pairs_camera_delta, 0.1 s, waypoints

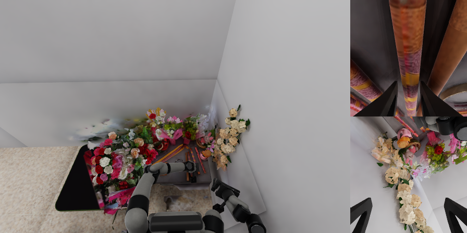R 256 370 819, -1 -14 99, -87 -49 -8, 89. L 132 430 1240, -2 39 92, -100 4 -4, 26. Camera 1228, 0 -67 -74

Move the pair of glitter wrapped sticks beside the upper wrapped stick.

R: grip=-1 | L: position x=+5 y=-24 z=-26 rotation rx=+0.2 ry=+0.0 rz=+0.2 grip=+3
